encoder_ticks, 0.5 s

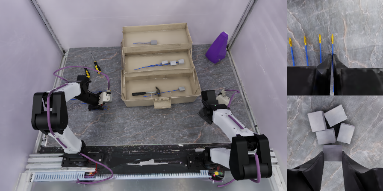R joints 5 69 31 -29 23 47, 232 -322 39, 40 -34 -85, -71 -70 -5, 32. L joints 2 98 53 -44 35 89, 281 245 25, 4 -58 -81, -100 -5 -1, 1. Camera -166 -18 943, 50 3 -86, 2 -100 -2
2106,2830,2401,1722,2306,2580,32,2072,3161,2653,1547,2445,3066,1

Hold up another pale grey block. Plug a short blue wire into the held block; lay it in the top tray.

2107,2749,2413,1664,2308,2580,0,2071,3073,2653,1505,2445,3065,0
